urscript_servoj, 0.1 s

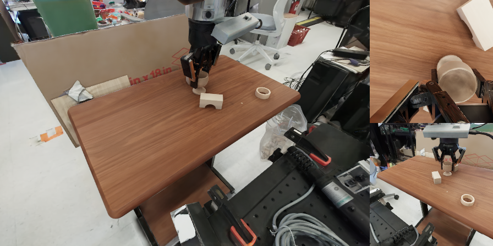R joints 8 32 -10 -112 7 145 -22, 617 -20 36, 0 0 -100, -26 97 0, 48. Camera 256 276 321, 59 -40 -70, -55 -83 1
servoj([0.1321, 0.5569, -0.1692, -1.9599, 0.1257, 2.5257, -0.3758])
rq_move(117)

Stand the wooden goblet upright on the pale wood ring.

servoj([0.1377, 0.5410, -0.1769, -1.9639, 0.1160, 2.5068, -0.3698])
rq_move(233)
